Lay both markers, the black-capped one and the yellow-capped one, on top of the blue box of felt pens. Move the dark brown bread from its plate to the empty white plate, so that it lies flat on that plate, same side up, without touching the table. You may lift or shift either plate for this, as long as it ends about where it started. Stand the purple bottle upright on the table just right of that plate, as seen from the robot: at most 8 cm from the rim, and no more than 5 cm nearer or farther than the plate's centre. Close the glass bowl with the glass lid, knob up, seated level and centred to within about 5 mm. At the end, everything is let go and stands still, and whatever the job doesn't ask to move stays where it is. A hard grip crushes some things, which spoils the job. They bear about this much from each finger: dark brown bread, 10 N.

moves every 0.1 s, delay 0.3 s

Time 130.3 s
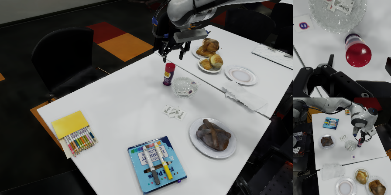C545 R541620427501600497407500464085e600512334

R495532508503500501500
R494525509503500501500
R494519509503500501500
R494513509503500501500
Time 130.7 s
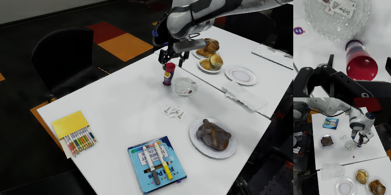C545 R542629426502600497407500464085e599514335

R493509510503500501500
R493507510503500501500
R494507510503500501500
R494507510503501501460
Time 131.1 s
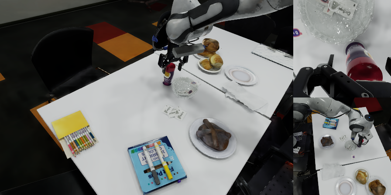C545 R542632426502600497407500464085e599516336

R494507510503501501460
R494507509503501501460
R495505507502500500460
R497503506501500500460
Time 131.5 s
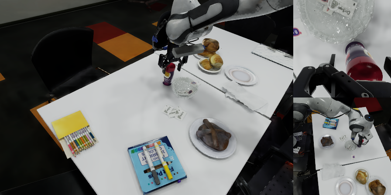C545 R541633427501600498406500465071e599516336

R498500504501500500460
R500500502500500499460
R502501501500500499460
R502501500500500499460
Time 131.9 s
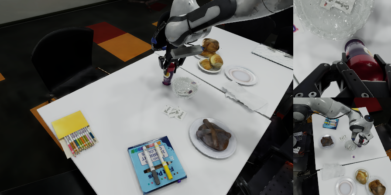C545 R540634428500600500406500465049e598518337

R503501499
R503501499
R503500499
R503500499
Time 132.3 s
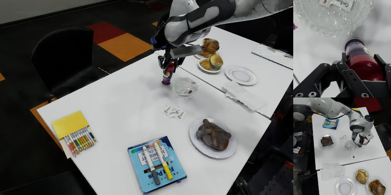C545 R539634429500600500406500465049e598518337

R503487499
R503473498
R502459498
R501447497
R500453495
R501465494
R502479493
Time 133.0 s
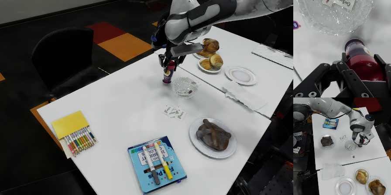C545 R540629430500600501406501465049e598517336

R503489493
R503493493
R502495494
R502496495
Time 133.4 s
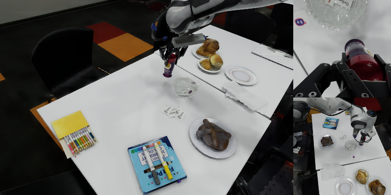C545 R540622430500600500406501465049e599513335

R501496497
R501498498
hold
hold
